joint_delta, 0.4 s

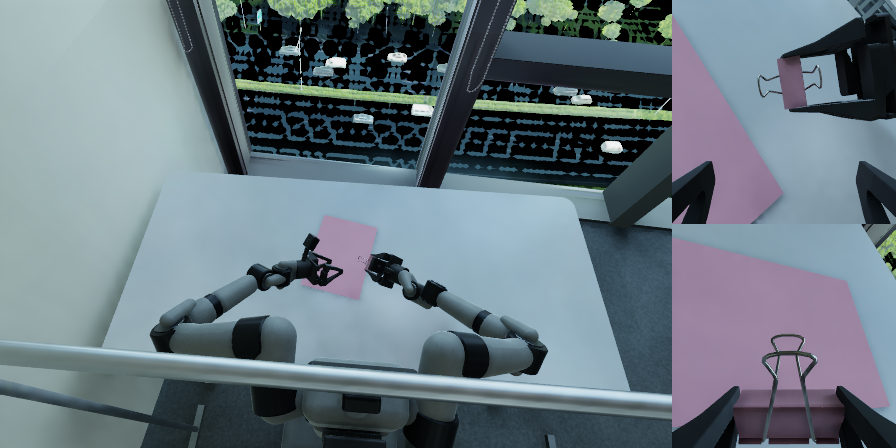R joints -33 56 -63 -107 13 -2 -8, 450 -49 107, 50 71 -48, 85 -31 43, 50. L joints -25 68 -50 -117 74 13 -25, 410 72 146, 33 -86 -38, -66 -50 56, 75. Camera -108 45 1259, 52 2 -85, 8 -100 2

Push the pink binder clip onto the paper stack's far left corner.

R503482497496481504521489 L530478507514531460510495
